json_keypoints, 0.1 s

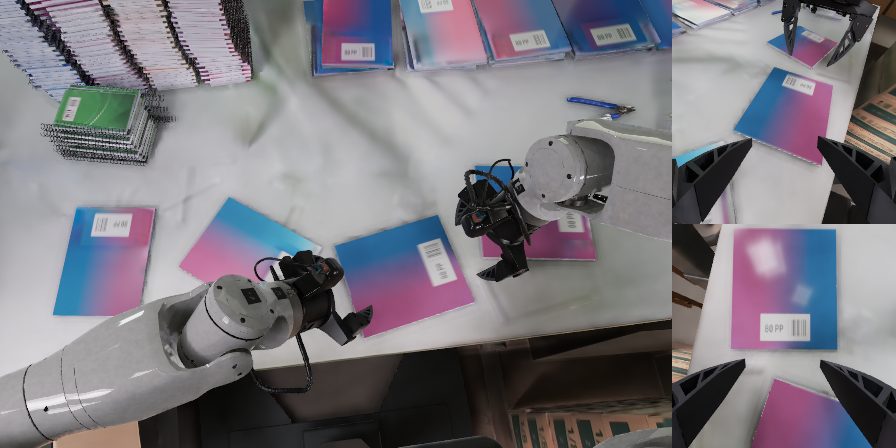R 339 -248 54, -6 28 -96, 98 19 0, 89. L 285 -32 74, 29 -59 -76, -85 -52 8, 90. Camera 109 8 815, 36 -4 -93, -12 -99 0
{"right": {"points": [345.4, -281.6, 169.0, 285.0, -258.6, 54.0, 392.4, -238.2, 53.7]}, "left": {"points": [251.0, 38.7, 165.2, 238.7, -60.4, 78.9, 332.1, -3.4, 70.0]}}

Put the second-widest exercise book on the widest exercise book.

{"right": {"points": [345.5, -281.6, 169.0, 285.1, -258.4, 54.1, 392.5, -238.1, 53.7]}, "left": {"points": [255.4, 46.9, 155.3, 243.5, -44.1, 60.6, 337.5, 12.6, 57.9]}}
